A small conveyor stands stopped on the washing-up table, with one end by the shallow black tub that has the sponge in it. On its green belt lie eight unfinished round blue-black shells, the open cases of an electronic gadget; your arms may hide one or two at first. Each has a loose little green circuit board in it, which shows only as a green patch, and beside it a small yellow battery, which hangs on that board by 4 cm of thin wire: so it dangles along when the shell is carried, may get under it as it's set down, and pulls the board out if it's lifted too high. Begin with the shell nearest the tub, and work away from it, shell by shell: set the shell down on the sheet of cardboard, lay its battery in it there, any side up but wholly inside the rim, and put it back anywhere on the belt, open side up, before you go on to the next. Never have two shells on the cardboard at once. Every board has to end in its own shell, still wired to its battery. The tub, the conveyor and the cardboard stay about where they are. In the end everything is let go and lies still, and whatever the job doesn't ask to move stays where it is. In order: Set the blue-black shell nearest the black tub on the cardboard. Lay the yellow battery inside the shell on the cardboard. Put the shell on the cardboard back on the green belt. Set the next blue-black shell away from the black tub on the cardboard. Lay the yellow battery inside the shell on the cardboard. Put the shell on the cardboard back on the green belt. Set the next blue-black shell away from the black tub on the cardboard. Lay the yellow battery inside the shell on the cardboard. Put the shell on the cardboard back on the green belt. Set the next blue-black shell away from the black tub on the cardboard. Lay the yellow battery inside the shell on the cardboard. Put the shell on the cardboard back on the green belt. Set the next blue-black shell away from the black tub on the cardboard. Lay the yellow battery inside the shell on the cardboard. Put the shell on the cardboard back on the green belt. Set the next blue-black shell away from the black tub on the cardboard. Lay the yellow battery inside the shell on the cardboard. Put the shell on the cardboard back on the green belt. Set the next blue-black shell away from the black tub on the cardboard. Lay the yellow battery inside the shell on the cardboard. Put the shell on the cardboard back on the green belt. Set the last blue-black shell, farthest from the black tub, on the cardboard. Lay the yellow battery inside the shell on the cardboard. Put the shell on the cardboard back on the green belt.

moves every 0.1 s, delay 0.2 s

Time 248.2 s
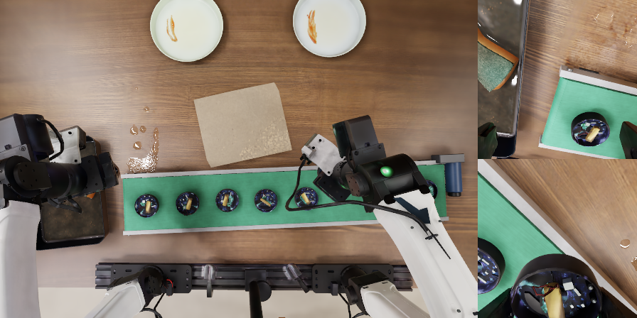C589 R552669243502600499567500574056 L422657243500600500595500532082

R521527484500518501490
R508526491499504500490
R501521492497495500490
R499512496498494500490
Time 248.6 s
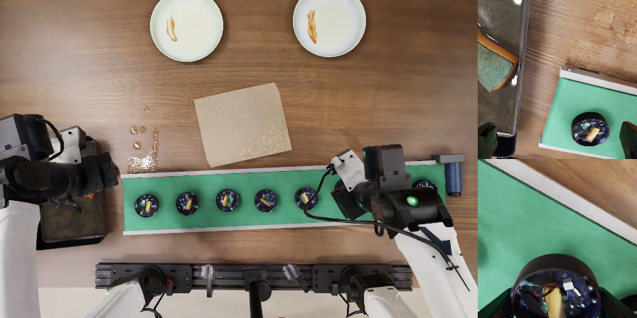C589 R562675235501600500584499554056 L422657243500600500595500532082

R500507497498495501490
R500503498499497501490
R500503499
R500503499
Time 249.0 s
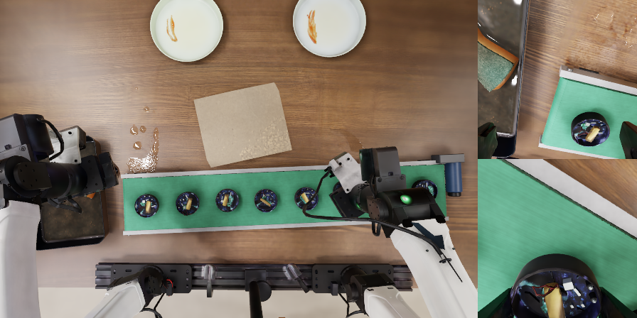C589 R562679234502600499583500556056 L422657243500600500595500532082

R500503499
R500502498
R499501499
hold
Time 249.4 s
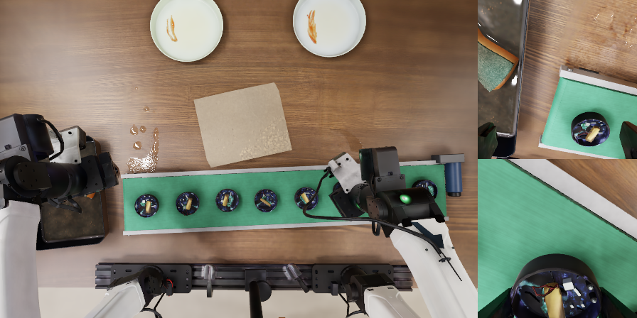C589 R562679234501600498582500557056 L422657243500600500595500532082

hold
hold
hold
hold
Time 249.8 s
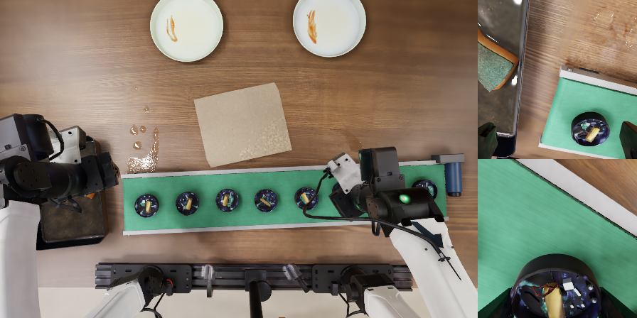C589 R562679233501600498582501558056 L422657243500600500595500532082

R500500500500500500528
R500500500500500500528
R500500500500500500517
hold
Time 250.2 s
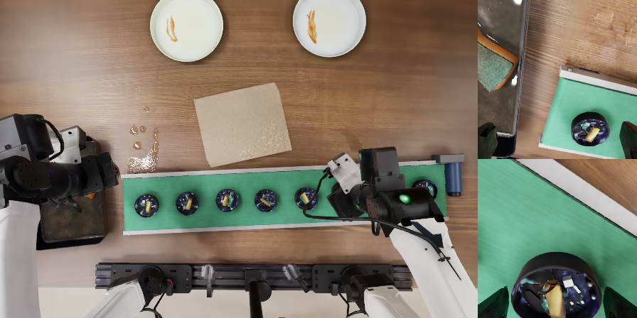C589 R562679233501600498582501558082 L422657243500600500595500532082

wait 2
R500488504502500500500
R499476508505500500500
R505464510506503500500
R511453514507506500500
R524459512507513500500
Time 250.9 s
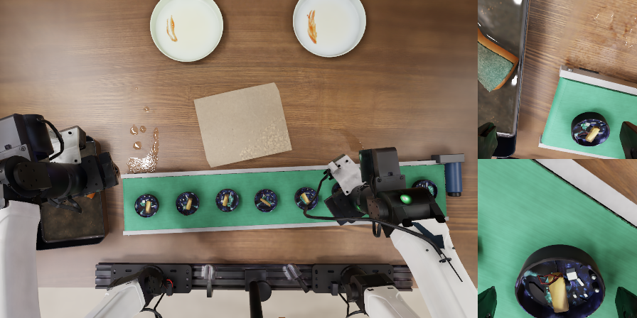C589 R562676232501600496582501558083 L422657243500600500595500532082

R535468510507517500500
R548480505504520499500
R556486503502521499500
R553491505503524499500
